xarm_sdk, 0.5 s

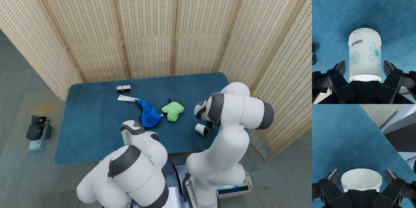R 318 -358 40, -29 6 -96, -71 65 25, 84. L 299 165 69, 41 46 -79, -74 67 0, 72. Camera -194 5 1187, 56 -1 -83, -5 -100 -2
right.set_servo_cartesian([317.8, -358.1, 40.2, 165.1, -8.6, -130.2])
right.set_gripper_position(844)
left.set_servo_cartesian([299.0, 165.4, 69.1, 179.9, 38.1, -132.2])
left.set_gripper_position(722)

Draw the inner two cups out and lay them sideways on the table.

right.set_servo_cartesian([319.5, -359.1, 42.9, 165.2, -8.5, -130.2])
right.set_gripper_position(850)
left.set_servo_cartesian([299.2, 165.5, 69.1, 179.8, 38.1, -132.2])
left.set_gripper_position(850)
